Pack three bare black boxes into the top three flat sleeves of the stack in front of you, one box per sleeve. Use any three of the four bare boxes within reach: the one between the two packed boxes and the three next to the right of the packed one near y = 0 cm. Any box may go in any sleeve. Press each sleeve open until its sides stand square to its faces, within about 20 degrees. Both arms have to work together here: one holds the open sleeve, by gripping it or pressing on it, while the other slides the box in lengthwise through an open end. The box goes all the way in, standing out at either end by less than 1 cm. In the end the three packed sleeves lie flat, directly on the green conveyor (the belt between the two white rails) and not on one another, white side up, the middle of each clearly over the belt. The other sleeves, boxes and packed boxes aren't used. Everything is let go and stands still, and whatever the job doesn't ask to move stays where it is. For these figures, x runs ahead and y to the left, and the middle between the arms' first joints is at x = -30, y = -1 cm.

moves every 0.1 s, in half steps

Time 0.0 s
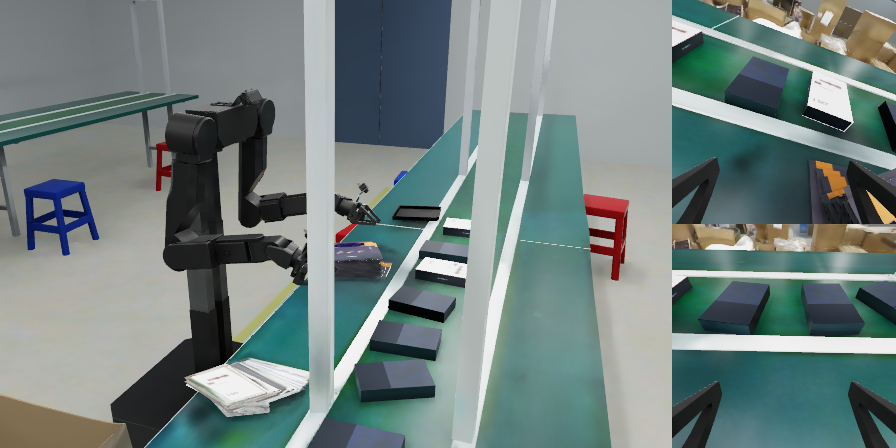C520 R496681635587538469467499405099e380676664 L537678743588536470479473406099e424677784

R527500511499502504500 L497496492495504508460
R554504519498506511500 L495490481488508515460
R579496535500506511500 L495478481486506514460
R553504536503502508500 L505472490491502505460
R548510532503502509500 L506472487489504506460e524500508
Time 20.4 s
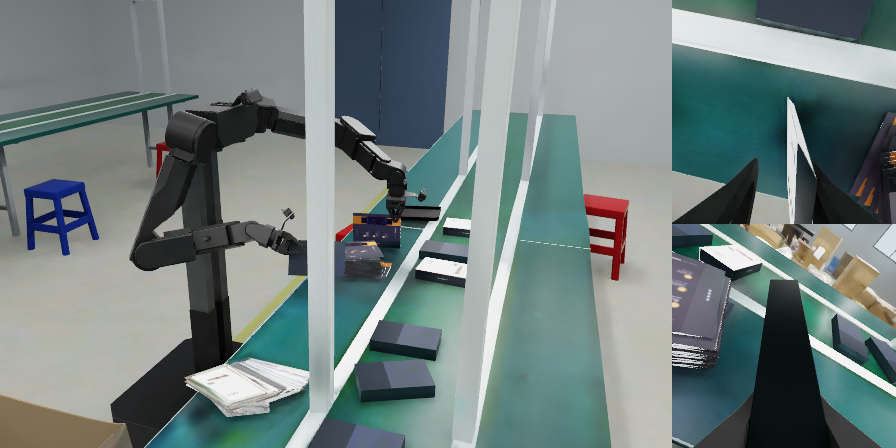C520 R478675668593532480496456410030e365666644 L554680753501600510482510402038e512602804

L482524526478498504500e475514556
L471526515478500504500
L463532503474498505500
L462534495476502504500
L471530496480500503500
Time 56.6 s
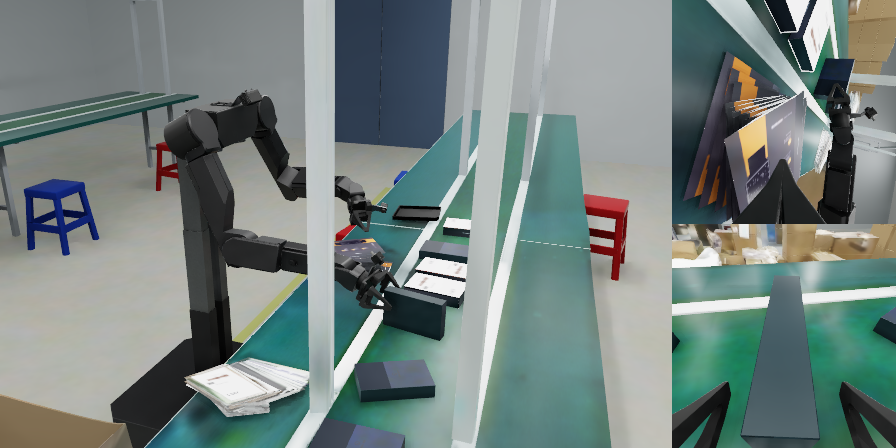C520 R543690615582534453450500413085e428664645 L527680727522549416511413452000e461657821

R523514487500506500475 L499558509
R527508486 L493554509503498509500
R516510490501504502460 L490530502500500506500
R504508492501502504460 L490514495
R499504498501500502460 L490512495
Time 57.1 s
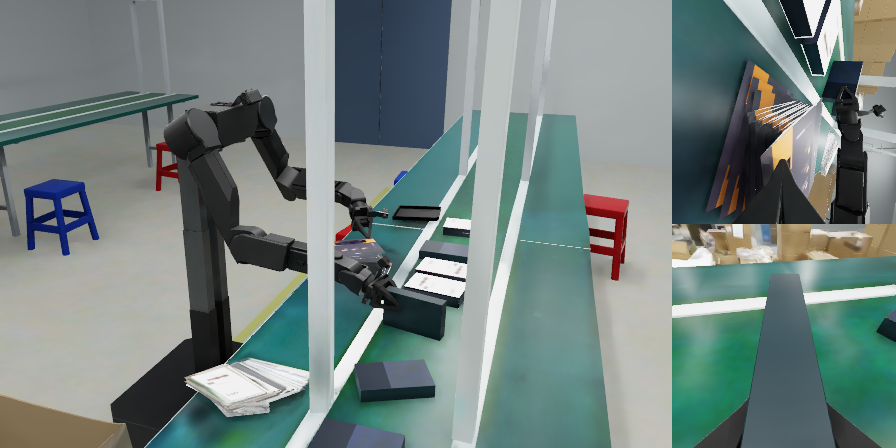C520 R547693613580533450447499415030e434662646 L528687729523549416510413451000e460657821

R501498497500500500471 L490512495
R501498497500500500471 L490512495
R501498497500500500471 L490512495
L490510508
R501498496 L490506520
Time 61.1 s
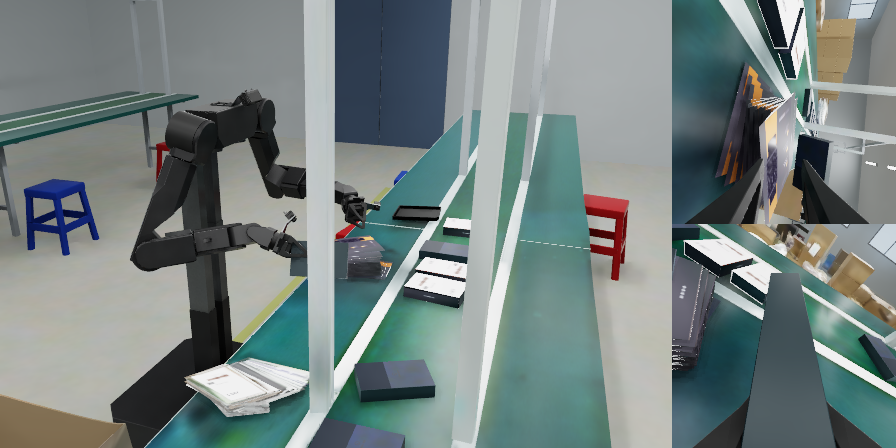C520 R480676664592532477493455411030e365666643 L524680744530531410510405471029e445657829

R490492531501496497490
R492490531499494498490
R494490524
R496490518
R497490514
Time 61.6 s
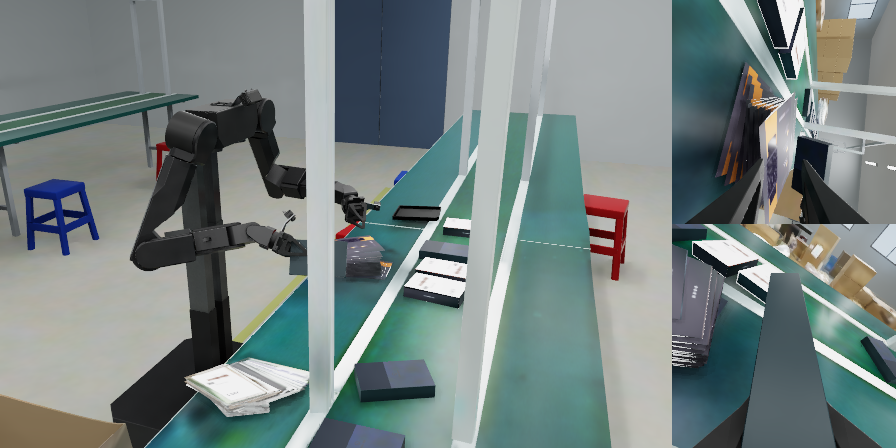C520 R479676666592532478495454411030e365666644 L524680744530531410510405471029e445657829

R497490516
R497490514
R497490514
R496494512
R498496507
R499498504
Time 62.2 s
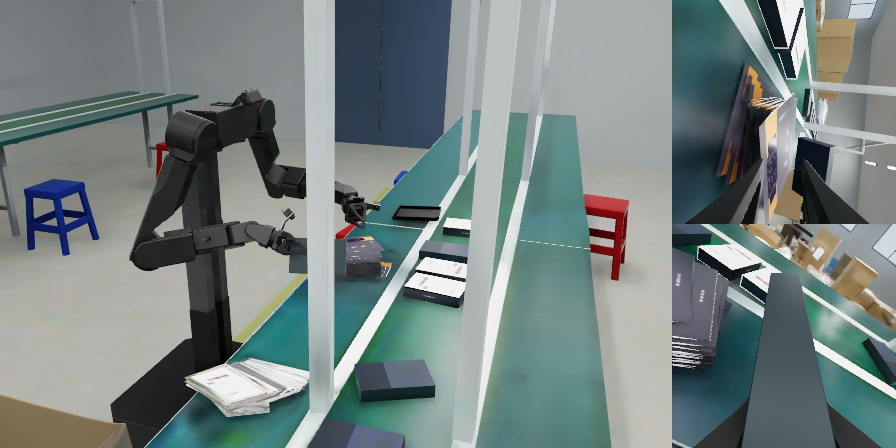C520 R479675668593531480496455411030e365666645 L524680744530531410510405471029e444657828

hold
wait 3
L501522491487502494500
L503542484473504491500
L505564485472500499500
L509558488477496500500
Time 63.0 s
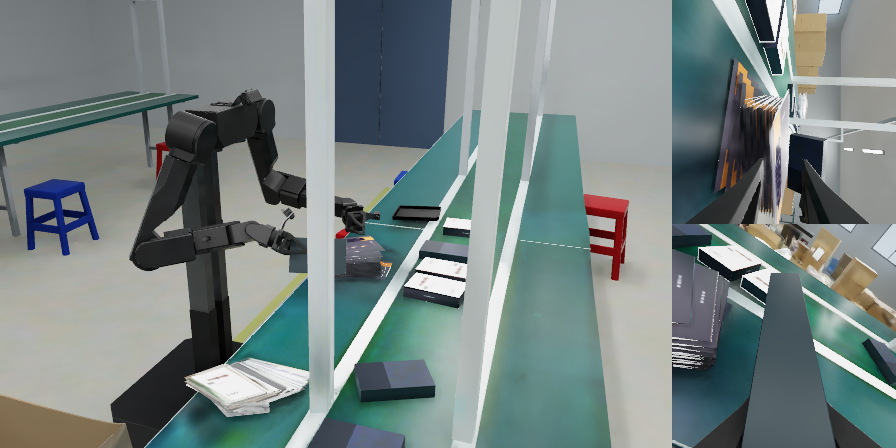C520 R479675668593531480496455411030e365666645 L524686741529512405502401488029e443662822

L515532482487498498500
L515518471494498500500
L514502467
L509498465
L502500470
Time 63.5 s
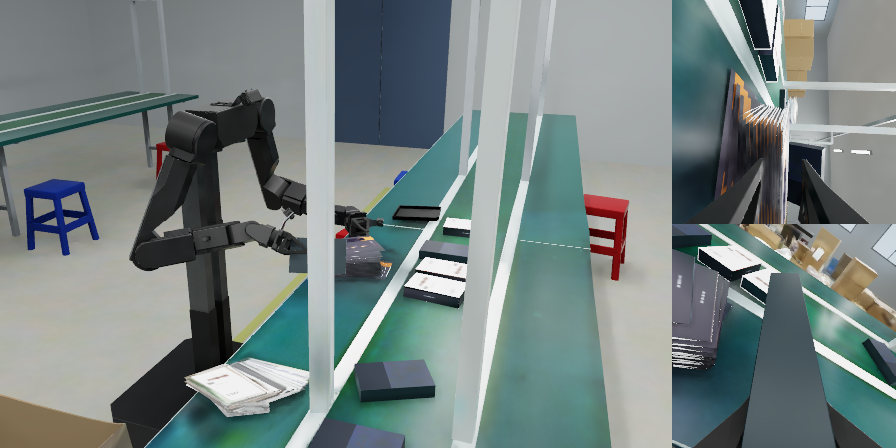C520 R479675668593531480496455411030e365666645 L528688737532507405501400494029e444666816

L499502475
L498502484
L498502488
L498502490500502500471
L498502488500502500471
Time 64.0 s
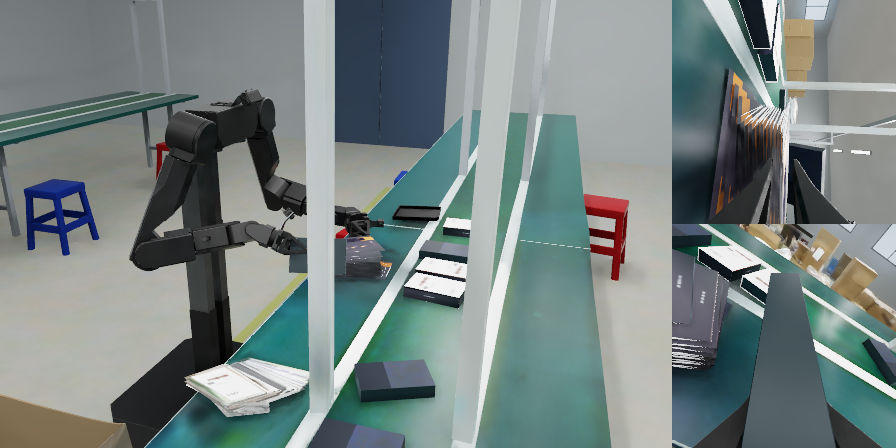C520 R479675668593531480496455411030e365666645 L528688736532506405502400494008e445666815

L498500488500502500485
L496500489
L497500492
L498502494
L496502495
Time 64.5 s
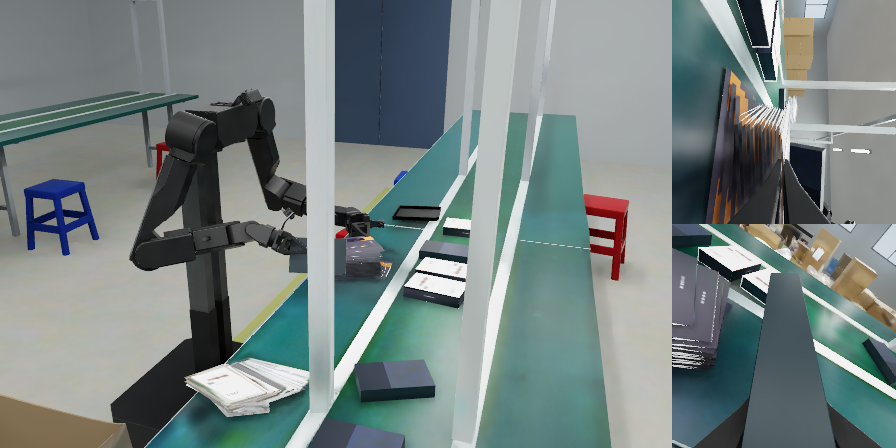C520 R479675668593531480496455411030e365666645 L528688735531506405502400494001e446666814

L497502499
L497496499
L498492501
L498464501
L499436503
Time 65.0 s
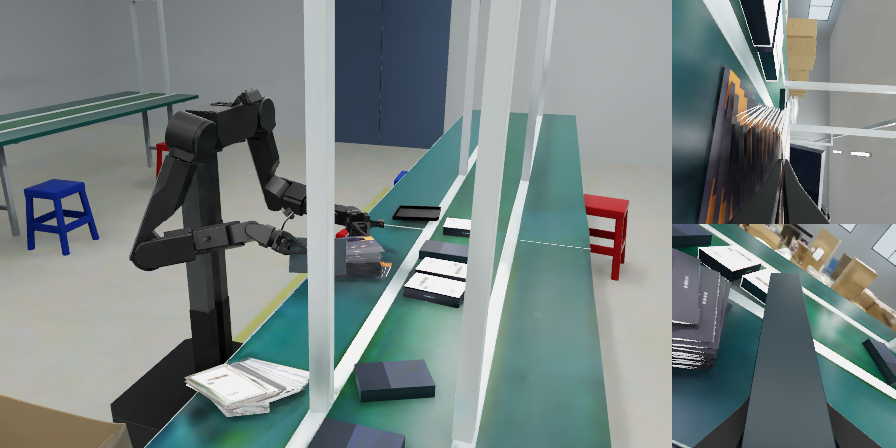C520 R479675668593531480496455411030e365666645 L528686733531508405505400493001e447665815

L518396515511504494499
L533378526521508494499
L546368534528510490499e568444552
L557362528529510487499e585440540
L553386530533508490499
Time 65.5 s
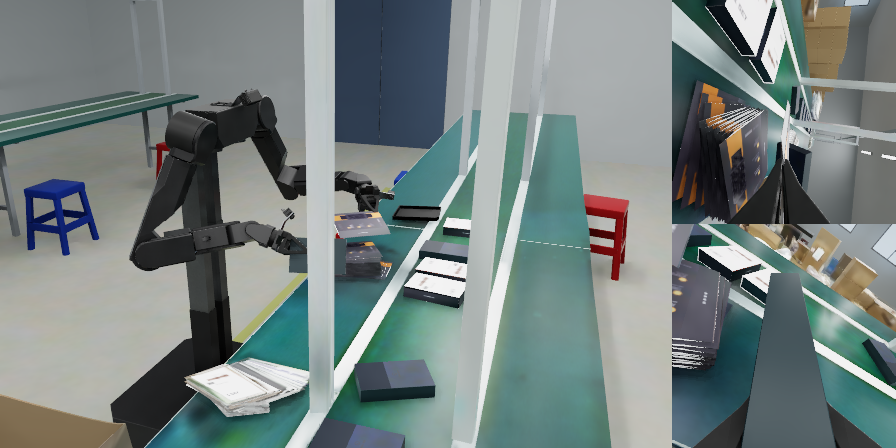C520 R479675668593531480496455411030e365666645 L536664738525531408507405470001e460655824

L548412534537510491499
L543438531538512495499
L542450527537512497499
L543460529538510499499
L546464534538508499499
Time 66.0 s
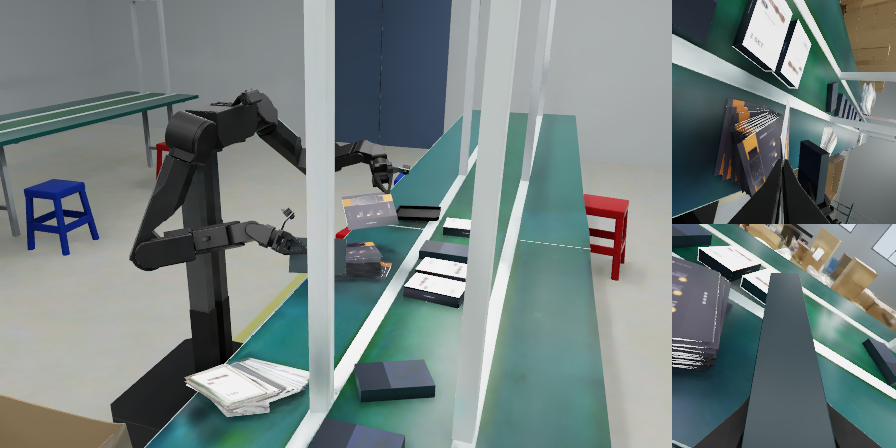C520 R479675668593531480496455411030e365666645 L546651744516560422501421439001e480636829

L542478534539506501499
L539486533539506501499
L530496525539508501499
L528504524539506503499
L520516520539506503499
